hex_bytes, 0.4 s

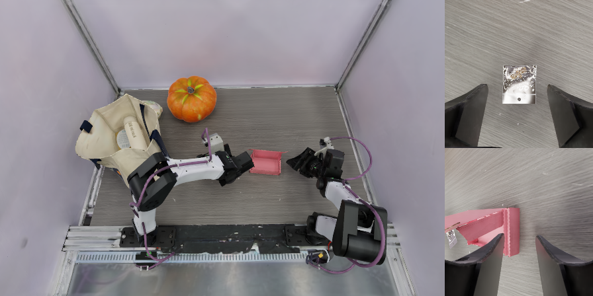R 277 905 447, -34 54 77, 78 62 -9, 40. L -51 890 442, -36 60 72, 90 2 43, 76. Camera 962, -2 87 50, 100 2 0

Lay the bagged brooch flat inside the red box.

8008008008008008008B172A81B8CE7F180A80722B
